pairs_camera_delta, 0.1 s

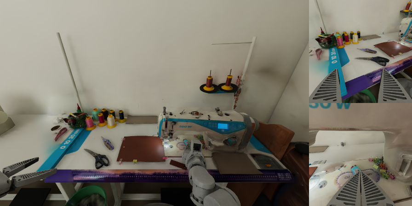R 208 251 734, 16 -7 99, 98 9 -15, 0. L -466 264 527, 37 5 93, 91 18 -37, 119. Base. Camera 582, 0 -89 -45

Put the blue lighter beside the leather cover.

R: position x=-2 y=-5 z=-4 rotation rx=-0.2 ry=-0.4 rz=-0.4 grip=+1 | L: position x=+0 y=+0 z=+0 grip=+1
